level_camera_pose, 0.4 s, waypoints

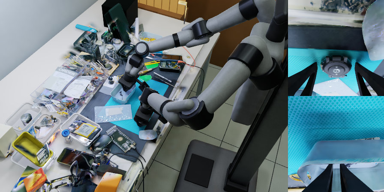R -86 1046 974, -23 97 8, -48 -4 -87, 11. L 1 1054 783, -19 98 8, -38 1 -93, 63. Camera 1068, 1 75 66, 100 -1 0
R479762494477597508452496413011 L500763446481598508462501407063

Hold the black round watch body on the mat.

R479758493477597508452496413011 L500760446481598508463501407061
